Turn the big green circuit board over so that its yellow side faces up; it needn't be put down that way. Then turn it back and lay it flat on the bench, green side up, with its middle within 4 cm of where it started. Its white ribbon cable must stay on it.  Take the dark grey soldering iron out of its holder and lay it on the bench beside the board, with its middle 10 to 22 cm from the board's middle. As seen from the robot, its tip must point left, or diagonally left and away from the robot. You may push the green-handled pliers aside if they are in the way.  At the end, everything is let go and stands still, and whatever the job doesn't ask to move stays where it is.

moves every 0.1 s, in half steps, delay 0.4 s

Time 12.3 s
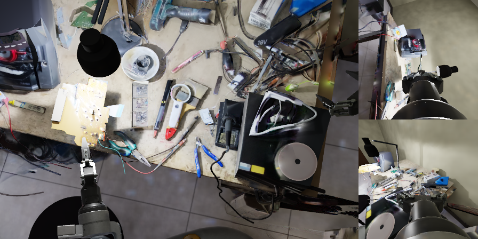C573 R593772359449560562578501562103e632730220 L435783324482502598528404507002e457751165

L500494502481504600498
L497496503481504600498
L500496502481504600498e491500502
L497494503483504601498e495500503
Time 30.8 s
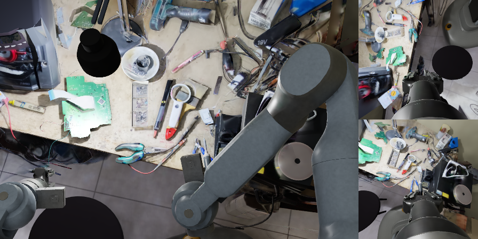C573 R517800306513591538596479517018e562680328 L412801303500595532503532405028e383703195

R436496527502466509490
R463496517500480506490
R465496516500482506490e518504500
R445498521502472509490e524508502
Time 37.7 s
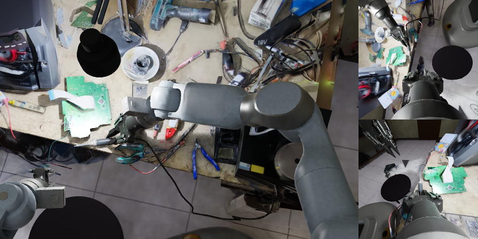C573 R444830331439577481484512598025e557714319 L412801303500595532503532405028e383703195

R511476505
R527454509
R539434510
R543426500
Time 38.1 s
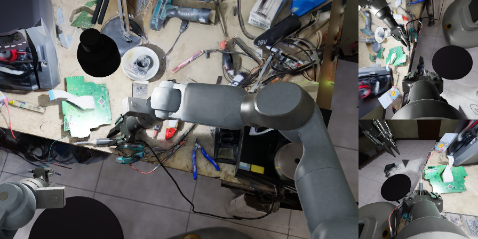C573 R444830331439577480484512598025e559712320 L412801303500595532503532405028e383703195

R551416484498498500513e588460510
R560412474498498500513e600462502
R550418471499498504516
R542432473500498502509
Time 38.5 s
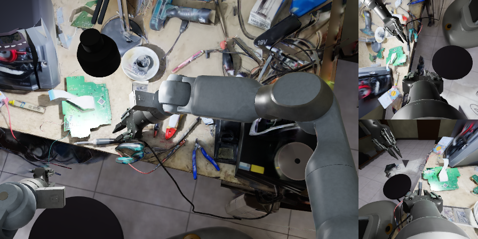C573 R452819333440577481485512598025e569706323 L412801303500595532503532405028e383703195

R521462481500498502505
R502484492
R497498497
hold
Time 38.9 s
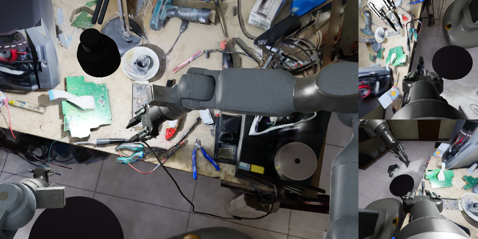C573 R464804329440578480484513598043e583699323 L412801303500595532503532405028e383703195

hold
R515498500501512496500
R529496499500522494500
R544494490498528491500
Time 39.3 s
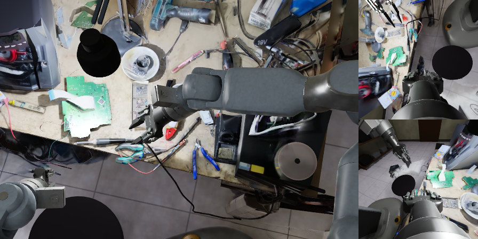C573 R464802328440577480484513598044e588696323 L412801303500595532503532405028e383703195

R548494491500534490500
R548490487500534490500
R548490483498532491500
R548490487498534491500
R550492490499534489500e527486490
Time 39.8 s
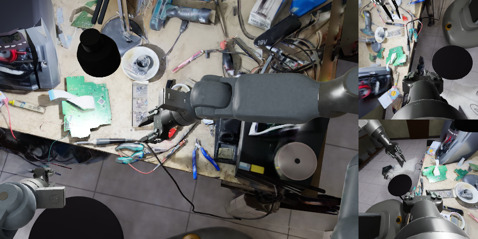C573 R473802330442581495507511599044e596697320 L412801303500595532503532405028e383703195

R548492487500534490500e520480495
R549490492502534490500
R550492490499534489505
R548494491499534489505
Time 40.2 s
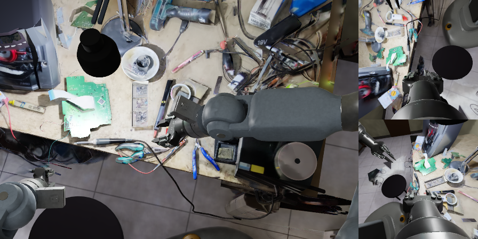C573 R484801329449586509534511593044e605697316 L412801303500595532503532405028e383703195

R547494495500534490500e504498499
R547498495500534490500e500498500
R548502499500534490500
R546506499500536490500
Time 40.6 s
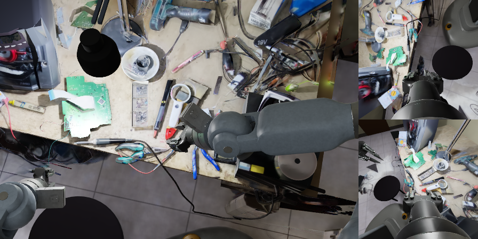C573 R495799329461590522559505581048e608696314 L412801303500595532503532405028e383703195

R545510501500536490500
R545510501500534492500
R546514505500534490500
R546516505499536489500
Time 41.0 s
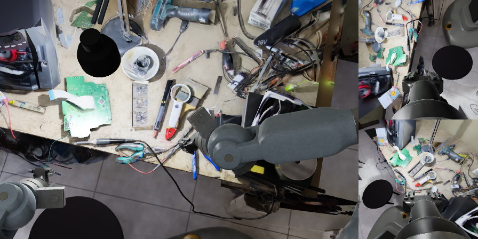C573 R506800330476592532579499562048e608698314 L412801303500595532503532405028e383703195

R546516507499536489500
R547516512500534490500
R525510506501520494500
R521508505501518494500
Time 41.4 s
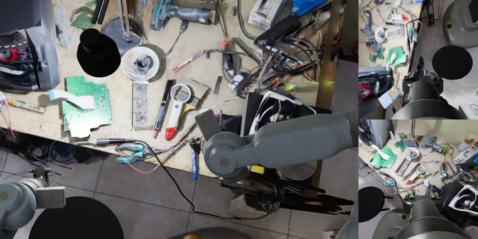C573 R516803330492593536592493539048e606701314 L412801303500595532503532405028e383703195

R525508506500520494500e483490512
R525510506499518496500e482480516
R522506510501514494500
R511504505501508496500
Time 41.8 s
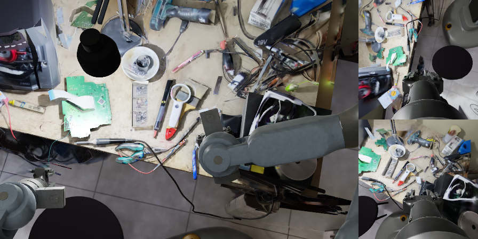C573 R523805332505593537597487521048e604703315 L412801303500595532503532405028e383703195

R507502504500508498500
R514504503500510498500e484474517
R514506503500510498500e479466519
R514500510501508496500
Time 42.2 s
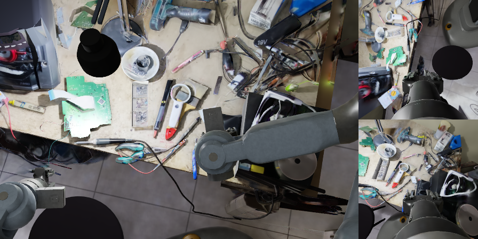C573 R527806332511593536598484511048e601701317 L412801303500595532503532405028e383703195

R515502506501510496500
R509502504500506498500
Re490486508
Re490486508
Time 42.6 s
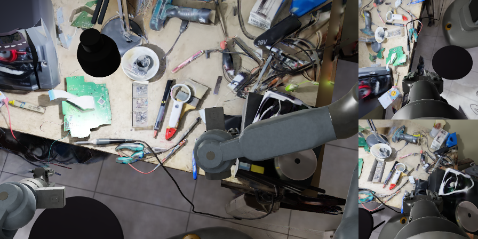C573 R530807333515593535598482504048e598698319 L412801303500595532503532405028e383703195

R501498504
hold
hold
R500508500493502496500
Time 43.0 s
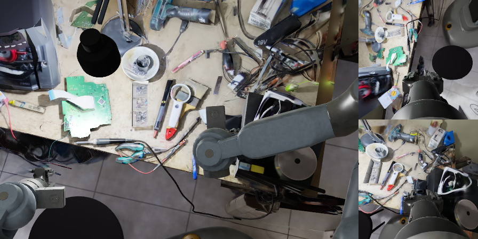C573 R531807333517592534598481502048e597697320 L412801303500595532503532405028e383703195

R500518498485502494500
R500520500481502493505
R502524499478502490505e465480518
R501522504485502494500e465476518
R506518516497502495500
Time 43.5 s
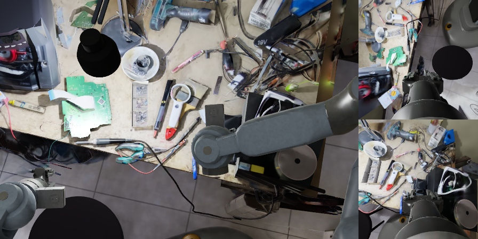C573 R531809332519594529598479502048e595696321 L412801303500595532503532405028e383703195

R509514506
R504514499
R504514501
R504516501e493492504
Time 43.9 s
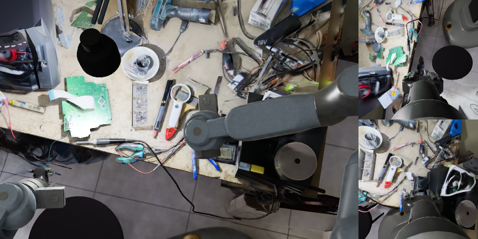C573 R532813332524595518597475503053e591695322 L412801303500595532503532405028e383703195

R504516501e491490504
R505512505
R505512505
R503510503
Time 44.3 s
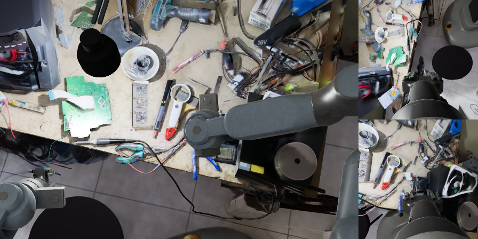C573 R532816332524595518597475503053e590695323 L412801303500595532503532405028e383703195

R502506499498498500460
R502502499498498500460
R500500498500500500460
R500500498500500500462
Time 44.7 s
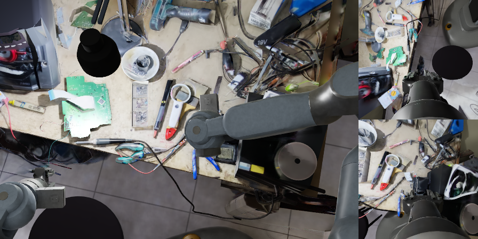C573 R533818333524595518597475503053e589695323 L412801303500595532503532405028e383703195

R500500498500500500462
R500502498500500500462
hold
hold
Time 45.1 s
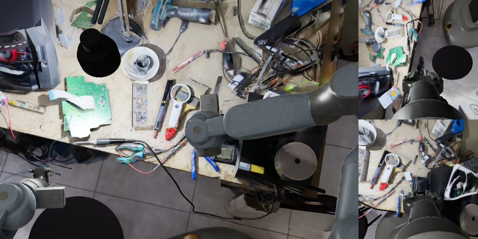C573 R533819333524595518597475503039e589695323 L412801303500595532503532405028e383703195

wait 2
R502494509
R503488519500502500490
R506490532500506500490
R506492541502506500490
R505494530
R504496524502504500490
R504496524500506500490
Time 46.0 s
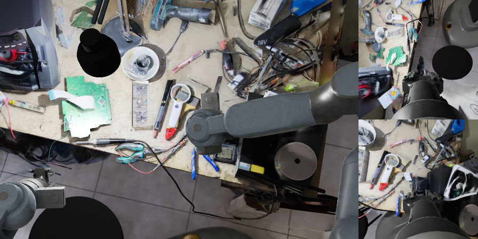C573 R533818335524596516597475503039e589694323 L412801303500595532503532405028e383703195

R504496526
R504496524
R502496515
R502500515
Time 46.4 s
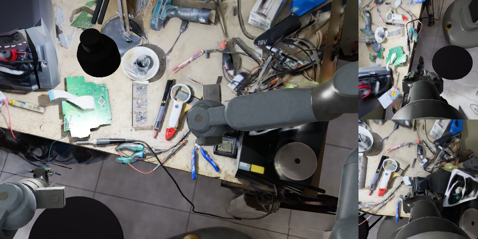C573 R534818339524596516597475500039e590694323 L412801303500595532503532405028e383703195

R502504515502502499490
R502504515
R500502508
R501500504
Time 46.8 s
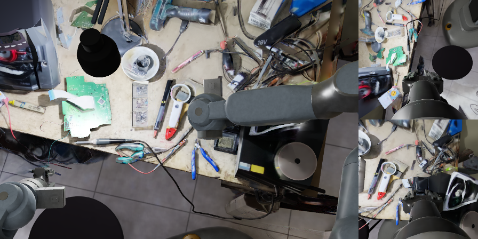C573 R535818342525596516597475499039e589694323 L412801303500595532503532405028e383703195

Re505508497
hold
hold
hold
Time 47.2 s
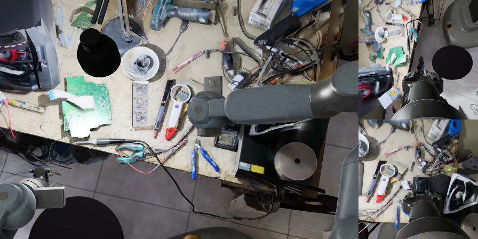C573 R535818344525595517597475498039e589694323 L412801303500595532503532405028e383703195

hold
R500500502500502500514
R500500502500502500514
R500500502500500500511
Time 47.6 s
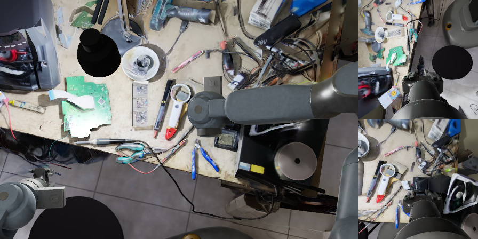C573 R535819344525595517597475498039e589695323 L412801303500595532503532405028e383703195

hold
hold
hold
hold
R495480495
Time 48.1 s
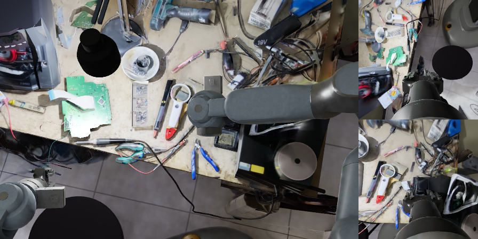C573 R535819344525595517597475497051e590695323 L412801303500595532503532405028e383703195

R488460491
R478440490
R476432488
R470424486
R465418483
R467428485
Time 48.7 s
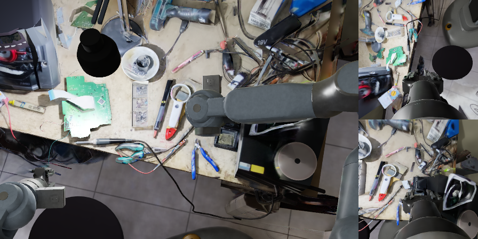C573 R533812342526595516597474497051e590692323 L412801303500595532503532405028e383703195

R472442487
R485468492
R492488498
hold
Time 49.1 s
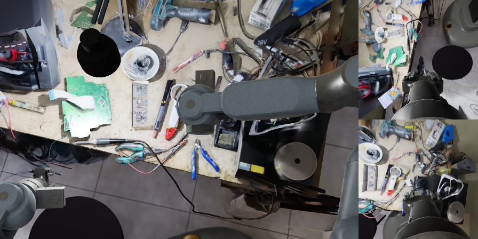C573 R527796339526595516597474497051e589686324 L412801303500595532503532405028e383703195

hold
hold
hold
hold
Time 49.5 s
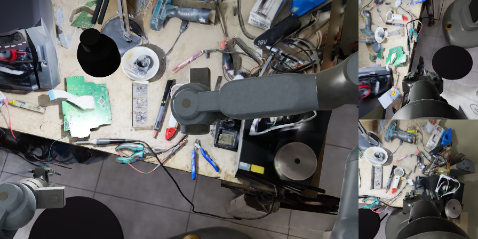C573 R526793339525595517597475498051e589684325 L412801303500595532503532405028e383703195

hold
hold
hold
hold
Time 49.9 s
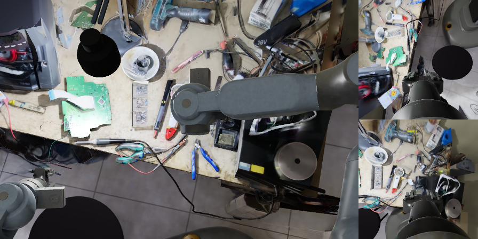C573 R526792338525595516597475497051e589684325 L412801303500595532503532405028e383703195

hold
hold
hold
hold
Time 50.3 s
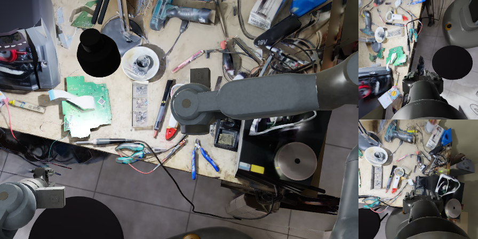C573 R526792338525595516597475497051e589684325 L412801303500595532503532405028e383703195

done
